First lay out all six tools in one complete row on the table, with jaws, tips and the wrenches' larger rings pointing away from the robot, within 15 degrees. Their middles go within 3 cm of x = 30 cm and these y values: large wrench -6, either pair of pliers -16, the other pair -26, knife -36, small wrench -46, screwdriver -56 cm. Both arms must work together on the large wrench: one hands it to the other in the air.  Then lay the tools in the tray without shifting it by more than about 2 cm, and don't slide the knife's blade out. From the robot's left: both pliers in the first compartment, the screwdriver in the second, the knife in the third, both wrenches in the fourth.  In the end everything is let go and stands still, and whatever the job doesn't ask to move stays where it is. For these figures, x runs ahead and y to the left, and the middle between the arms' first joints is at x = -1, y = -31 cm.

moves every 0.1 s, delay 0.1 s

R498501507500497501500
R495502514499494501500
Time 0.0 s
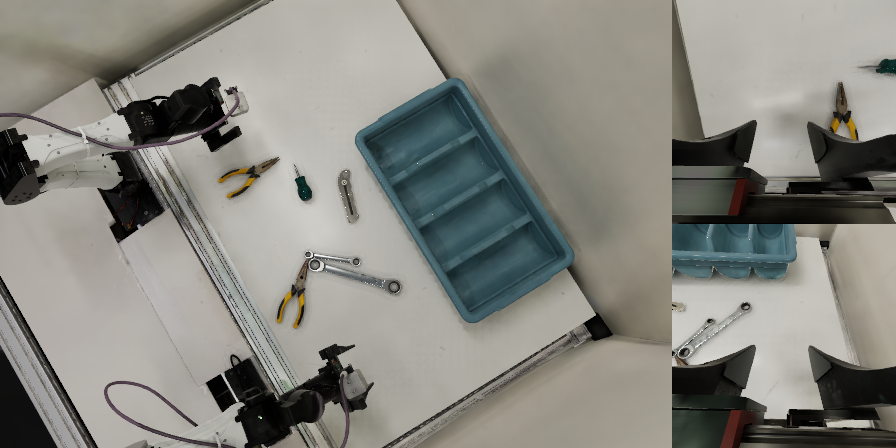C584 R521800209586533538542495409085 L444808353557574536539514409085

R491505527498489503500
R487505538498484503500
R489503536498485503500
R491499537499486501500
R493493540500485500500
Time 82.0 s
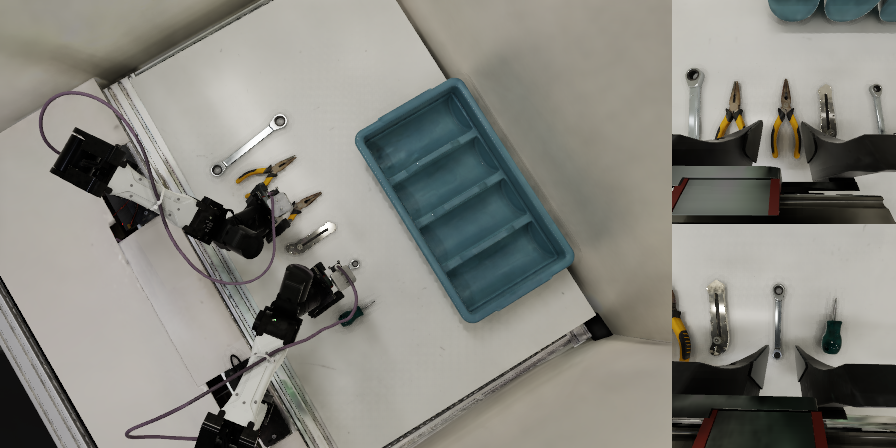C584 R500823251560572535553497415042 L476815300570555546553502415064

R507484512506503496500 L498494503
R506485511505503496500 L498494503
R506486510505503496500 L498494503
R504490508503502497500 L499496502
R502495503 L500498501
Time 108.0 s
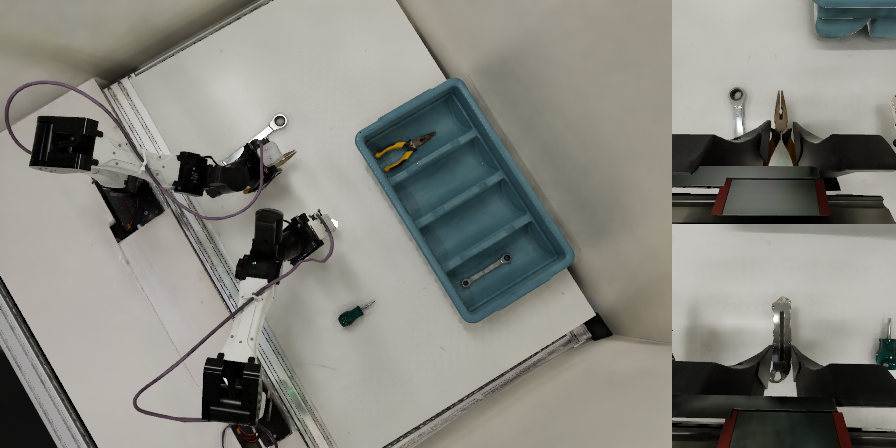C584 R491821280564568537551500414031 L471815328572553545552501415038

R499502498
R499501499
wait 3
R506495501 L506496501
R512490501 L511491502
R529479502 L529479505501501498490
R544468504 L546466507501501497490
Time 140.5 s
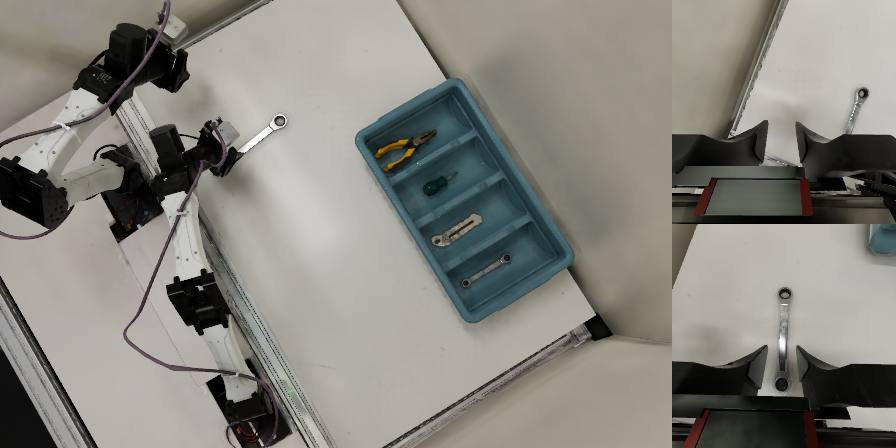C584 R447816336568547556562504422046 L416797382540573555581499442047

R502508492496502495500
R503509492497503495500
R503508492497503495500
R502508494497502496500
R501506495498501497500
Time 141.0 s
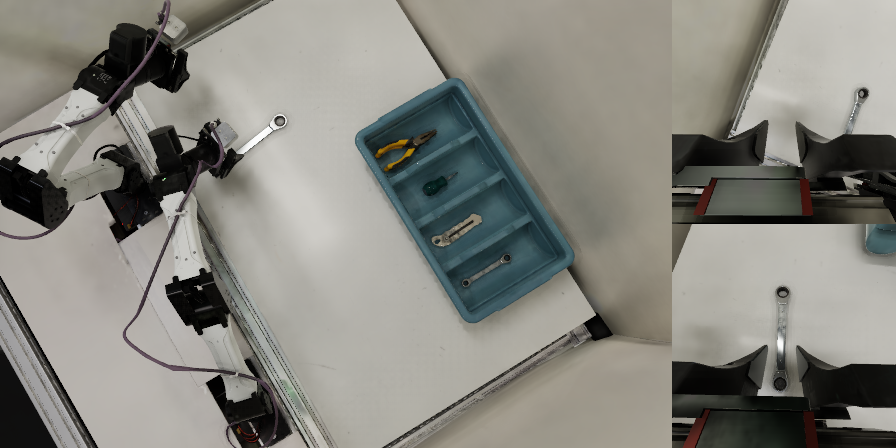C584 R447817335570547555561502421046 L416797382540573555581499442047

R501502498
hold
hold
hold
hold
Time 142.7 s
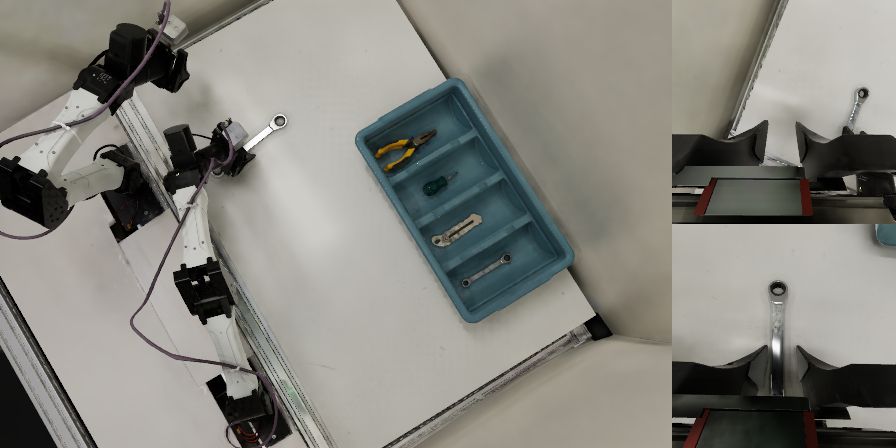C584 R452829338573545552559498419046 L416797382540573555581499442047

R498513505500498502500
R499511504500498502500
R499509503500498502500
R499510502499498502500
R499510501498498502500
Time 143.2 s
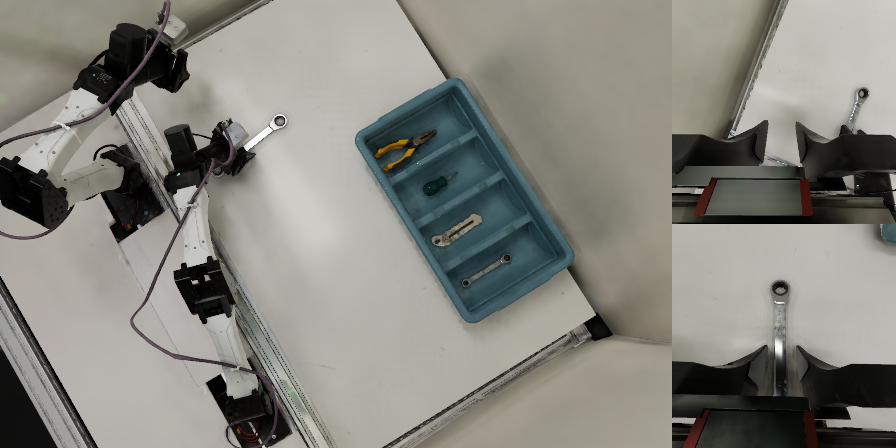C584 R452830339573544553559499419046 L416797382540573555581499442047

R499509501498498502500
R499509501498498502500
R499508501498498502500
R499508500
R499508499
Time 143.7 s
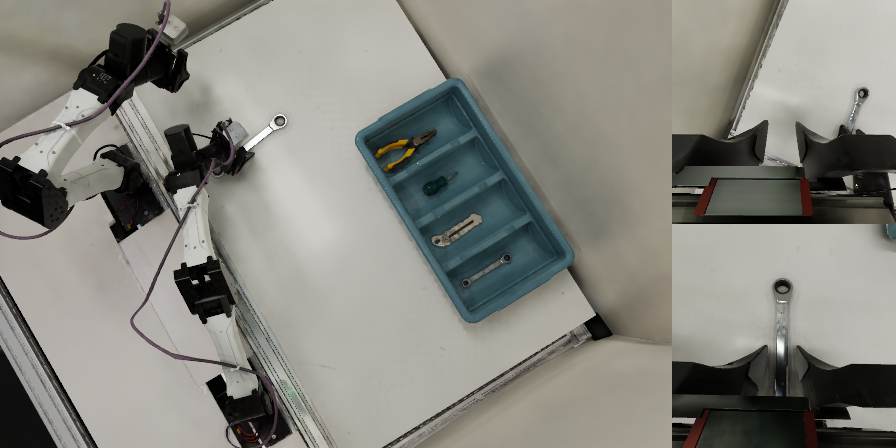C584 R451831340571545554560500420046 L416797382540573555581499442047

R500507498
R500507498
R501507497498499500460
R501507497498499500460
R501507496497500499466
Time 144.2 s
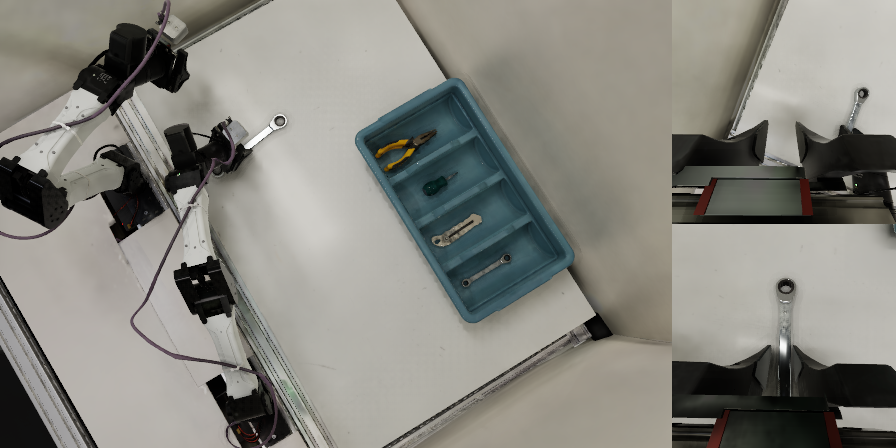C584 R451831341570545555561502421027 L416797382540573555581499442047

R501505495496500500483
R501505494496500500483
R501505494496500500483
R501505495497500500490
R501505495497500500490
R501499495496500500490
R501493495496500500490
R502480496497500500490
R503467497
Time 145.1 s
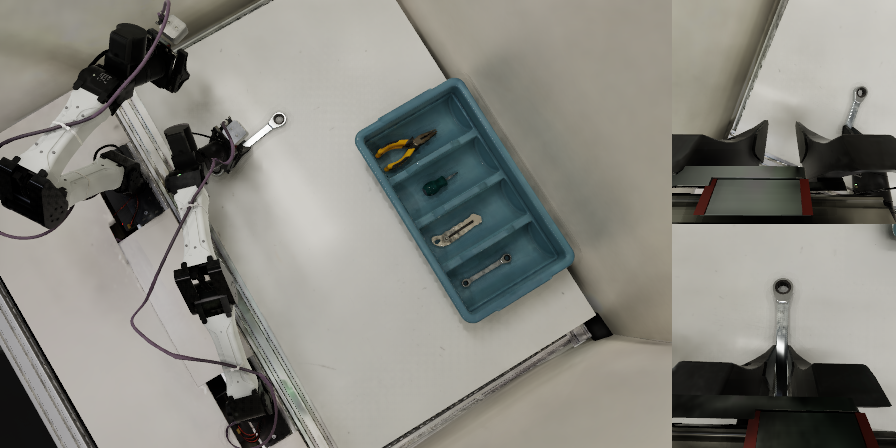C584 R451831341571545555561501421019 L416797382540573555581499442047

R503462499
R503458501
R503461504504501499490
R503463505506502499490
R503464507507502499490
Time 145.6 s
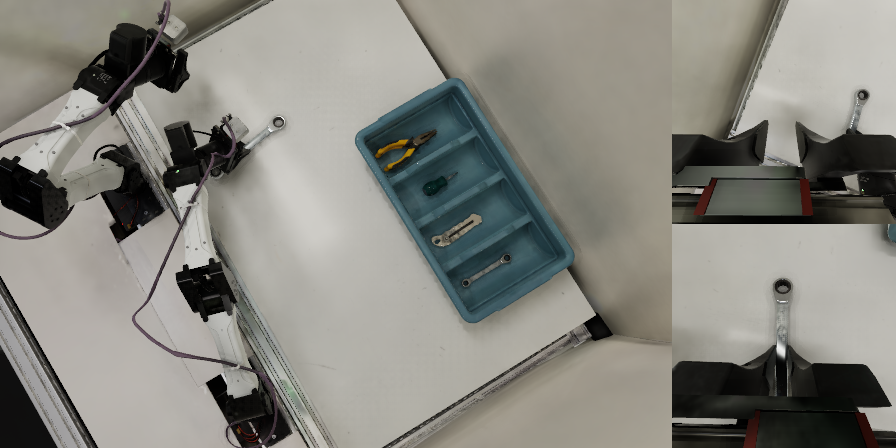C584 R451829338569551552562495422019 L416797382540573555581499442047

R503464508508502499490
R503465508509502499490
R503465508509502499490
R503466508509502499490
R503466508509502499490
R503467508509502499490
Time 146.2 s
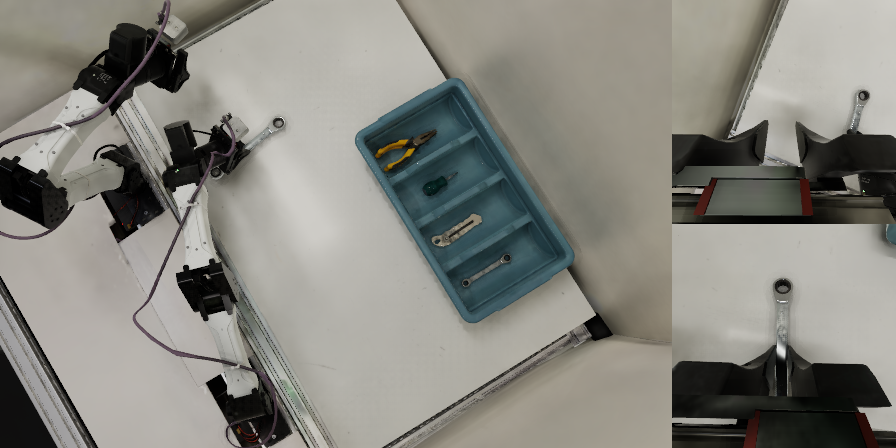C584 R451828338569551551563494422019 L416797382540573555581499442047

R503468507509502499490
R503471506508502499490
R502475505507502499490
R502485503504502499490
hold
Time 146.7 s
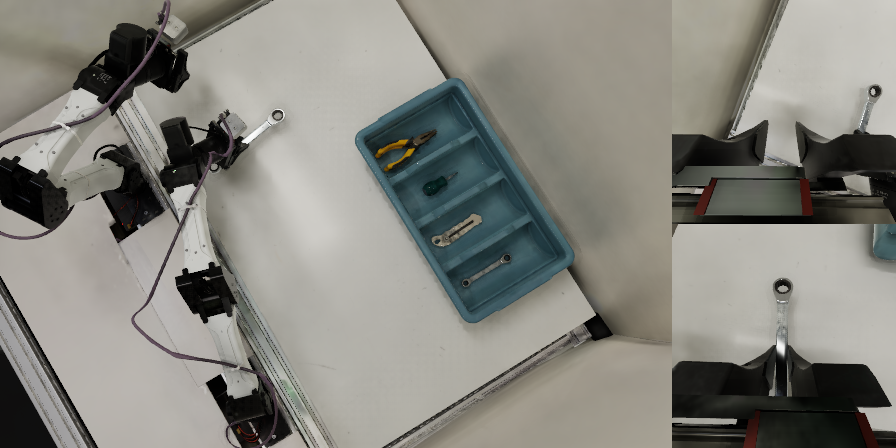C584 R452819340570547554561500421019 L416797382540573555581499442047

R500509499
R500517496496500499490
R499521495495500500490
R499520495495500500490
R499520496495500500490
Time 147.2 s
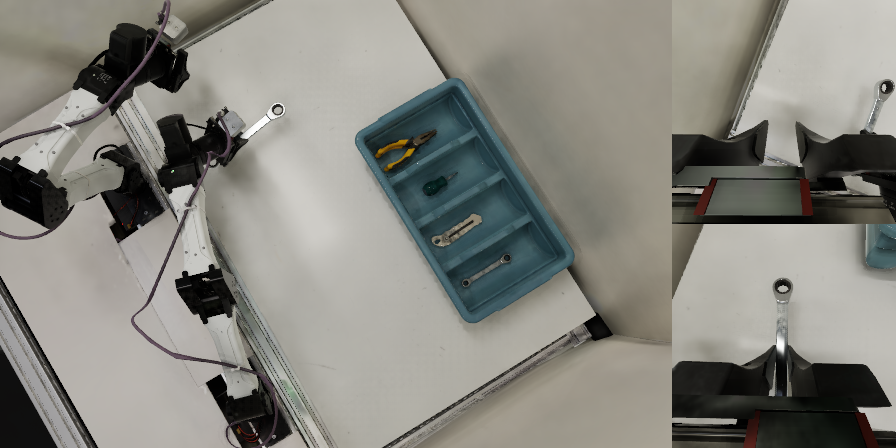C584 R452815342571544555561503421019 L416797382540573555581499442047

R499518497496500500490
R499517498496499500490
R499512499
R498506500
R498502501
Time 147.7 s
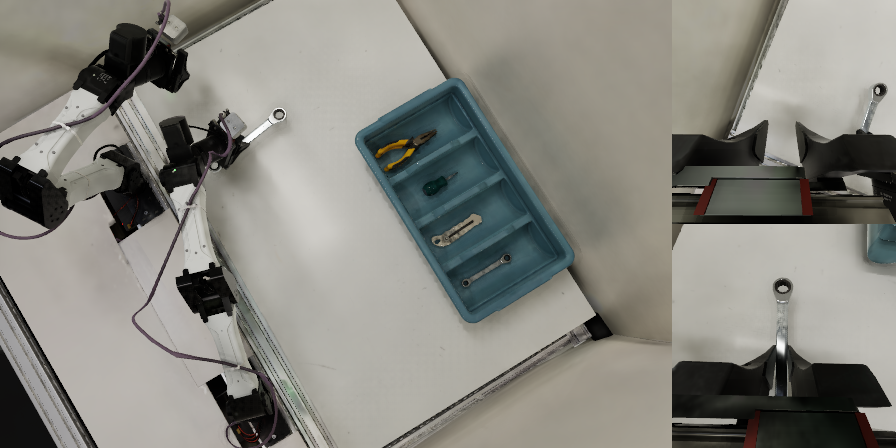C584 R452819340571546553561499420019 L416797382540573555581499442047

R498501501
R498501501
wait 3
R503497499501500500490
R508493497502500499490
R519485491502501498490
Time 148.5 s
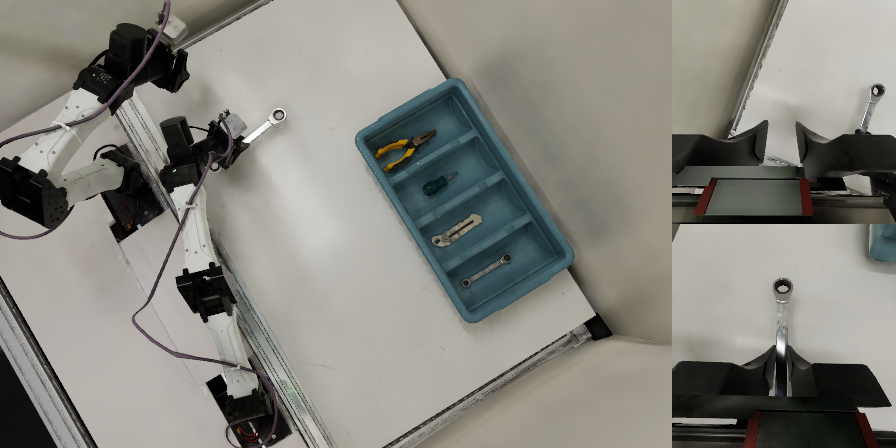C584 R452822340571547553561498421019 L416797382540573555581499442047

R530463488505501498490
R533438494511501500490
R538430494512501501490
R538431496513501501490
R537441492511500501490
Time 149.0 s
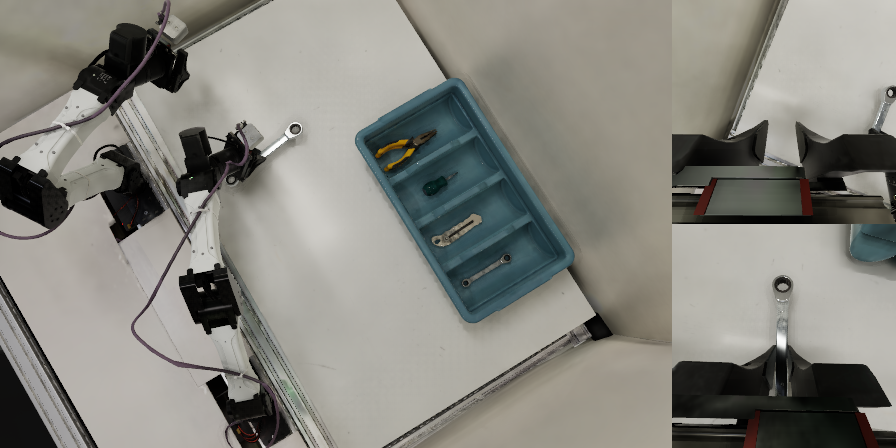C584 R463822332573548549559492420019 L416797382540573555581499442047

R526454494508499501490
R526458492507499501490
R527457492507499501490
R532456487506499501490
R525455491507499501490
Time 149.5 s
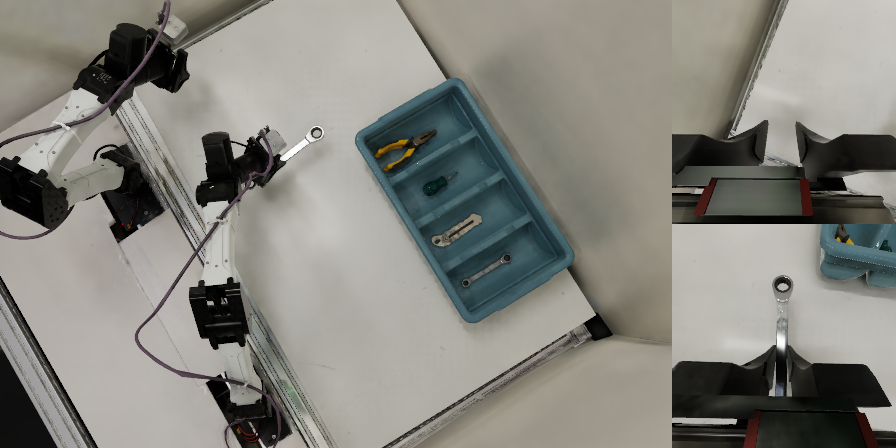C584 R476815327574547548558494419019 L416797382540573555581499442047

R530452492508499500490
R532454490508499500490
R535457486507499500490
R526461490507499500490
R529463490508499500490
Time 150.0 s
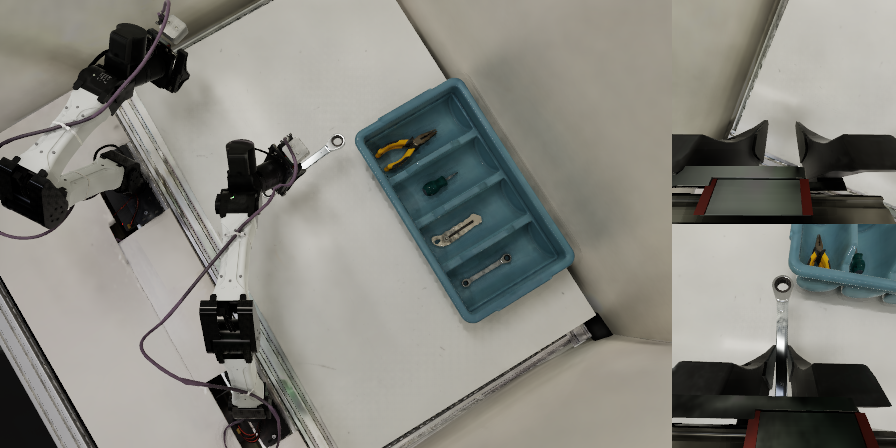C584 R489808320574548547556494418019 L416797382540573555581499442047

R531466489508499500490
R535470485507498500490
R527470491507498500490
R531468491508498500490
R531469491508498499490
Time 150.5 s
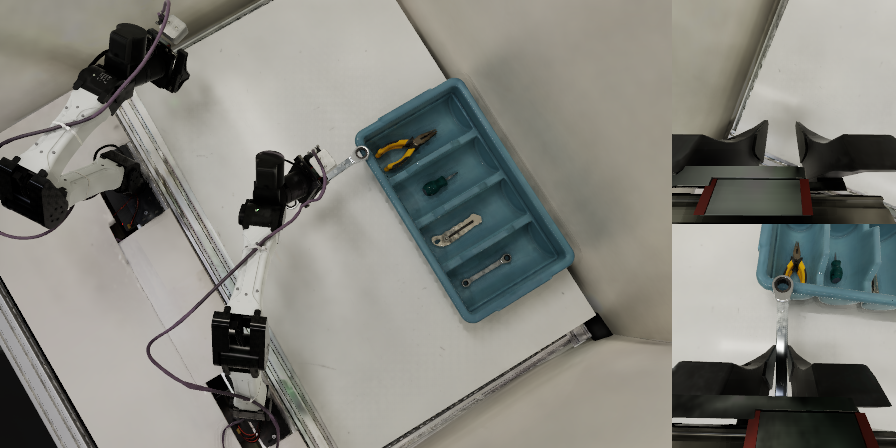C584 R502806313575549545554494416019 L416797382540573555581499442047

R534471487508498499490
R526471492508497499490
R530470492509498499490
R532469492509498499490
R536470489509497499490
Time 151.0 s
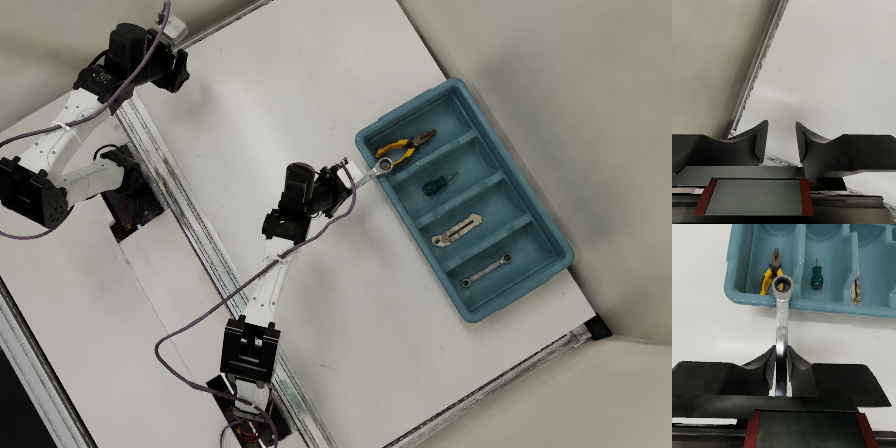C584 R515806306575550543553494415019 L416797382540573555581499442047

R527470493509497498490
R531469492509497498490
R531469492509497497490
R534469491509496498490
R527469494509496497490
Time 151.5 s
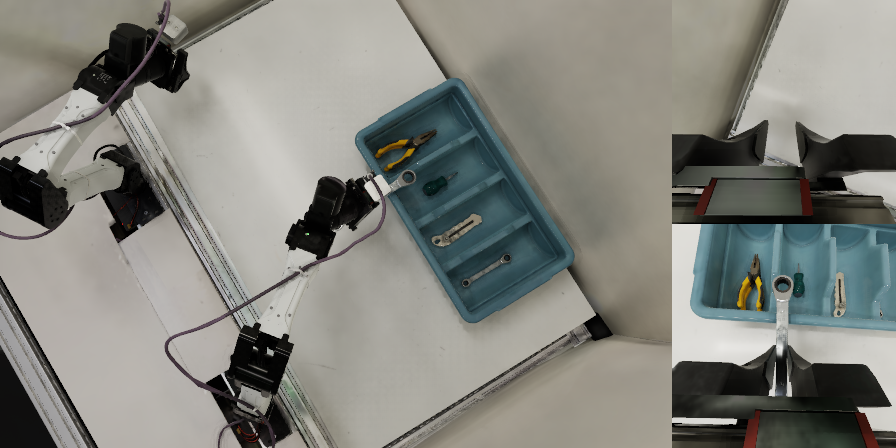C584 R528806299575551542552495415019 L416797382540573555581499442047

R531469492509497497490
R532468492509497497490
R535468491509497497490
R527468496509496496490
R531467495509497496490
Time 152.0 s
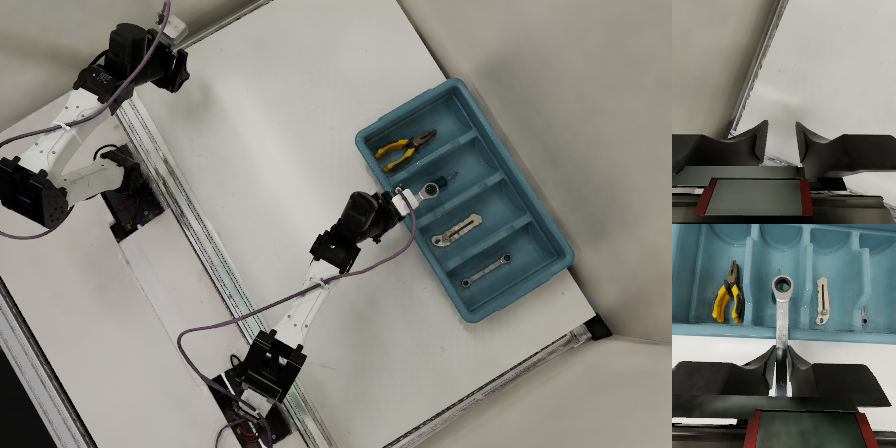C584 R541807292574553540550496414019 L416797382540573555581499442047

R533466495509496495490
R538466495509496495490
R531466500510496495490
R536465499510496494490
R539464501510496494490
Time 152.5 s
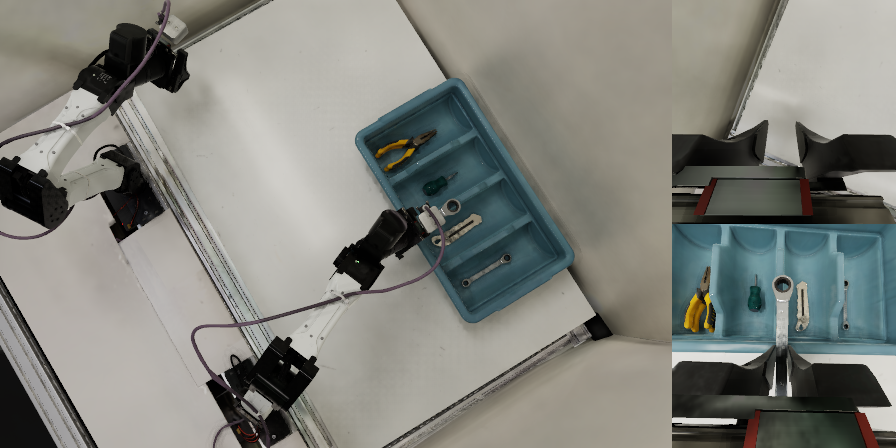C584 R553807283574555538548496412019 L416797382540573555581499442047

R544465501510496494490
R536468506509495494490
R537475501507496495490
R537479499506496495490
R541479498506496496490
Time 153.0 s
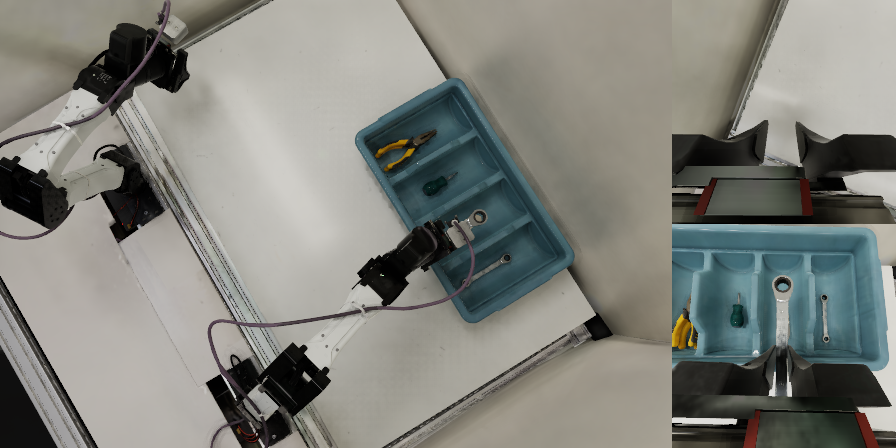C584 R567803277576552539547498411019 L416797382540573555581499442047

R544478496506496496490
R546477493506496496490
R542477493505496495490
R541478494505495496490
R540479495504495496490
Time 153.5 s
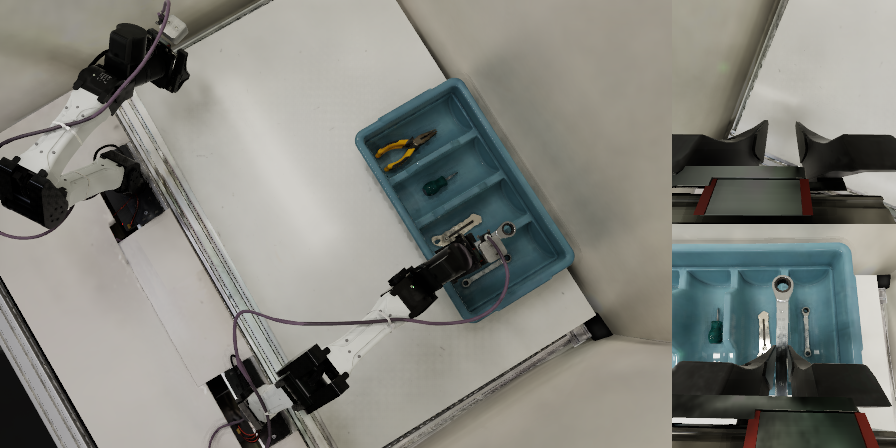C584 R583803269577552538545499410019 L416797382540573555581499442047

R535479498505495496490
R535480498505495496490
R537481494504495496490
R530480498504495496490
R526488499504495495490
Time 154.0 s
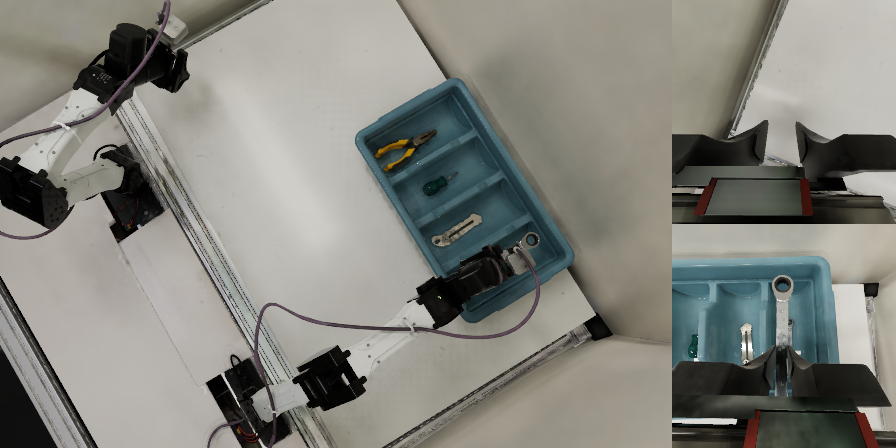C584 R596803264576552538544500410019 L416797382540573555581499442047

R519497501504495496490
R514507507504495496490
R511514512505495495490
R509514514506495493490
R507514513506495492490
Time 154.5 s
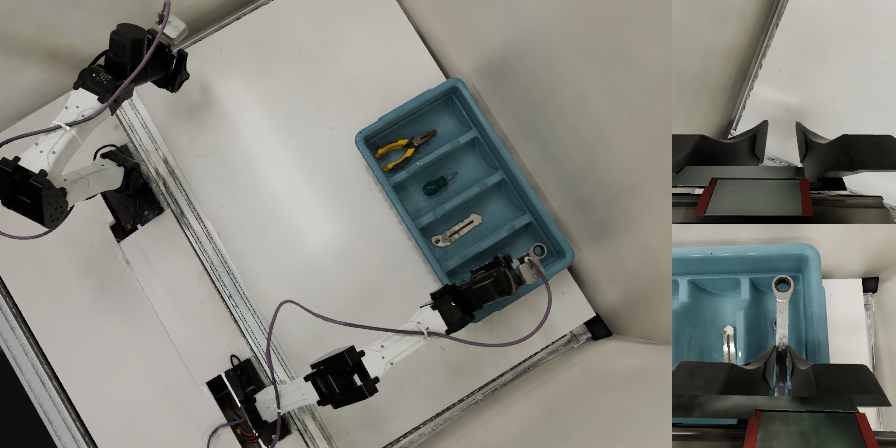C584 R601812259576555536543499410019 L416797382540573555581499442047

R507514512506495493490
R507513512506495493490
R507507512505495494490
R506505511505496494490
R505508511504496496490
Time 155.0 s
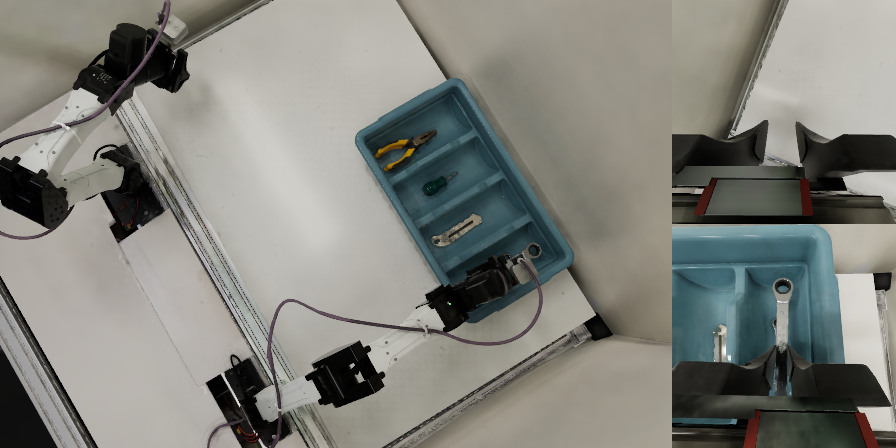C584 R602819260577552537544500410019 L416797382540573555581499442047

R503512509504496497490
R502515508503496498490
R501517507503496498490
R501512508503496498490
R501504508503496498490
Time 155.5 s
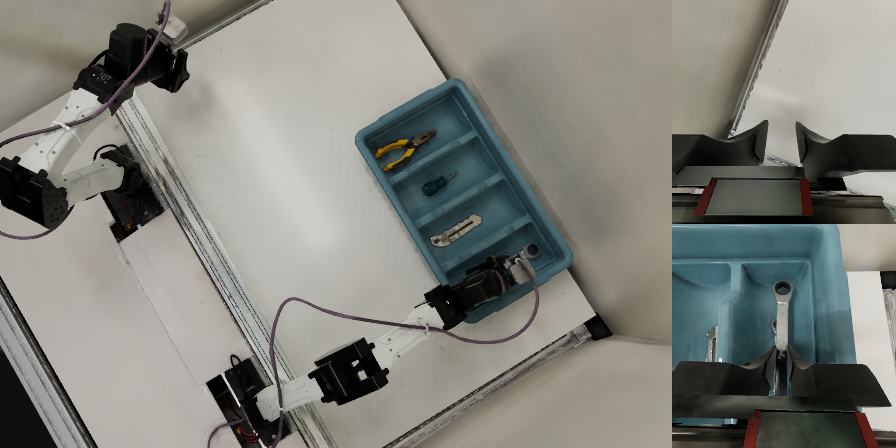C584 R603824260578551538544500410019 L416797382540573555581499442047

R501502508503496498490
R501502508503496497490
R501500508503496497490
R501500508503496497490
R501498507503496498490
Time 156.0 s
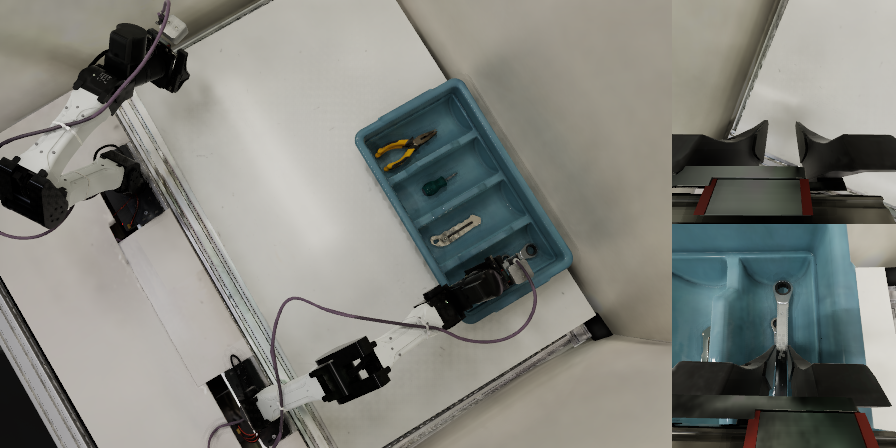C584 R603826260578550538544500410019 L416797382540573555581499442047

R501498507503496498490
R501497507503496498490
R501497508503496498490
R501497507503496498490
R501496506503497498490
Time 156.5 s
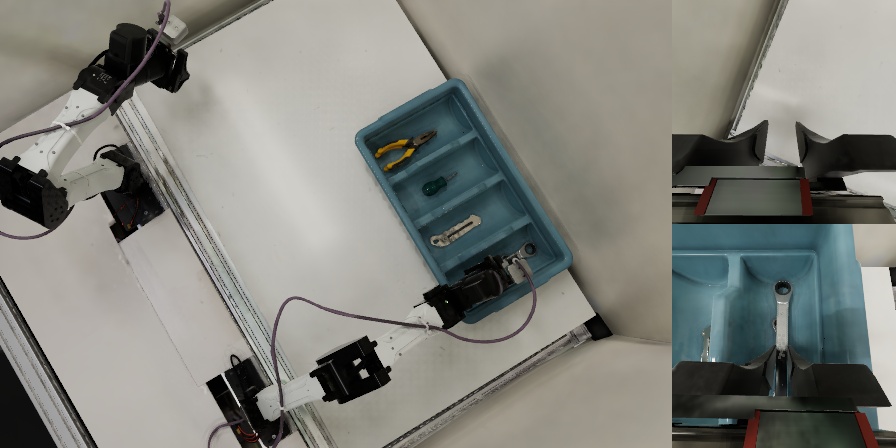C584 R602827261577550539545501411019 L416797382540573555581499442047

R502494504502498498490
R502494504502499498490
R502494504502499498490
R502494503502499498490
R502494503
R502494503501499498514
R502494502501500498509
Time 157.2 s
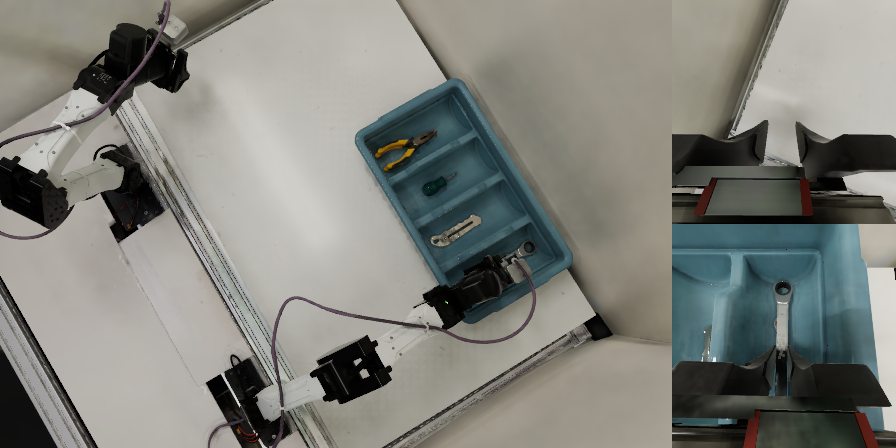C584 R602827262576550541547501411019 L416797382540573555581499442047

R502494502501500498508
R498502498
R495505494497502504500
R494504494496502505500
R494495493496502505500
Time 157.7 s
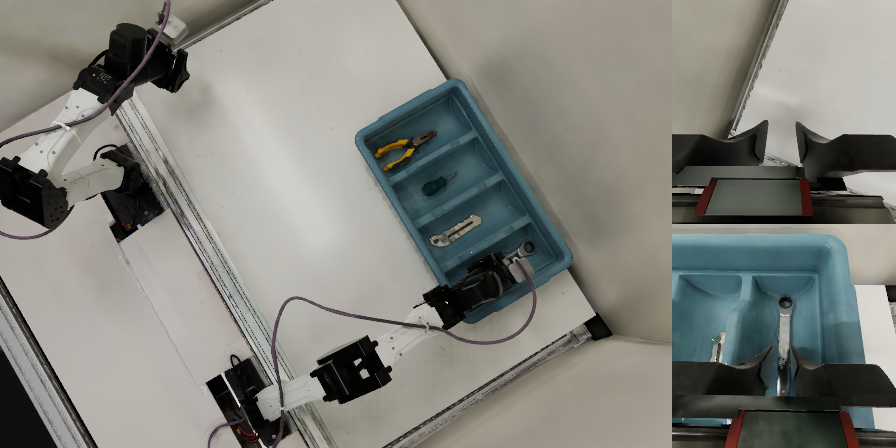C584 R605823264579543544548502412027 L416797382540573555581500442047

R494487494496502505500
R489475491496501505500
R484462488497501504500
R475454483497501503500
R468452478497502503500
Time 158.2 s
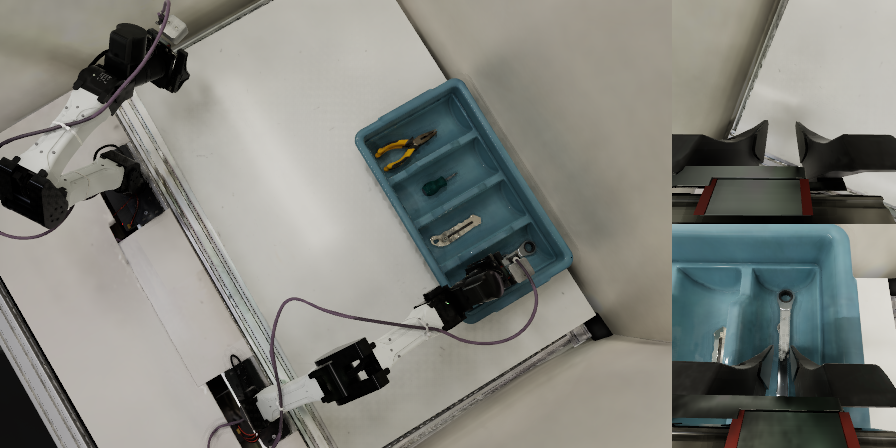C584 R602821263577547544548502412027 L416797382540573555581500442047

R462464474496502505505
R460477473495502506505
R461490474494502508508
R461497474494502509505
R464497475494502509508
